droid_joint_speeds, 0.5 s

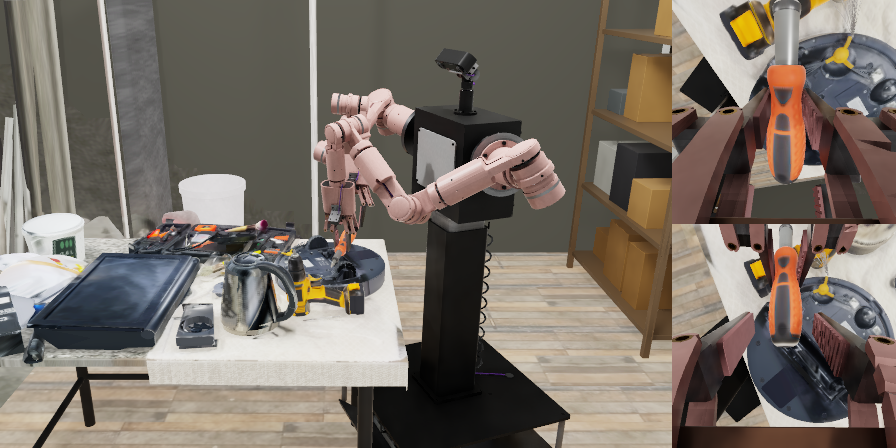R joints -27 112 70 -91 21 126 11, 311 16 217, 22 26 -94, 77 -64 0, 53. L joints -150 -115 120 -78 -39 123 -126, 352 62 172, -13 -15 -98, 77 -64 -1, 26. Camera 938 1615 838, -32 -88 -34, -94 34 0

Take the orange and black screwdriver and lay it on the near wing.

[-0.13, -0.01, -0.09, 0.05, -0.04, -0.19, -0.01, 0.85, 0.00, 0.00, 0.00, 0.00, 0.00, 0.00, 0.00, 1.00]
